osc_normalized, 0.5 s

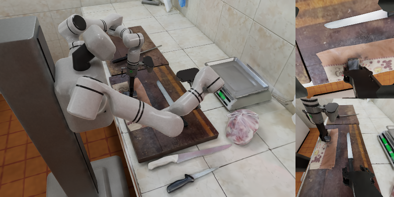R 402 -72 127, 0 50 -87, 100 1 0, 61. L 205 166 58, -14 3 -99, -17 -99 0, 50. Camera 14 -704 867, 23 69 -69, 95 -32 0

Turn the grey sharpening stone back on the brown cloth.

[0.000, 0.000, 0.000, 0.000, 0.000, 0.000, -1.00, -0.003, -0.004, -0.006, -0.013, 0.002, -0.010, -1.00]
